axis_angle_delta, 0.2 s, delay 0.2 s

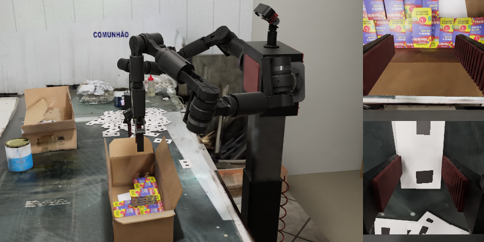R 542 -262 45, 2 1 -100, 94 -35 1, 45. L 515 390 267, 0 0 -100, 8 -100 0, 66. Camera 506 1777 862, -10 -93 -34, -99 10 0

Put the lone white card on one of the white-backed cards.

right position: -1.1 -0.1 -0.2; rotation: -0.03 0.15 0.99 3.2; gripper: 3.8
left position: 0.0 0.0 0.0; gripper: 6.8
